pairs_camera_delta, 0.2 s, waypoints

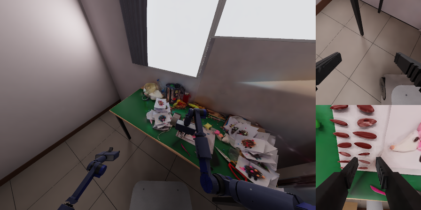R 219 253 769, 2 73 69, 91 27 -32, 27. L -410 443 831, 3 21 98, 100 -1 -2, 82. Base. Camera 746, -2 -72 -69

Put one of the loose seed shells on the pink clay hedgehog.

R: position x=-1 y=+0 z=+2 rotation rx=+0.0 ry=+0.0 rz=-0.1 grip=+1 | L: position x=+0 y=+0 z=+0 rotation rx=+0.1 ry=+0.0 rz=+0.0 | base forward=+0 left=+0 turn_left=+0.0
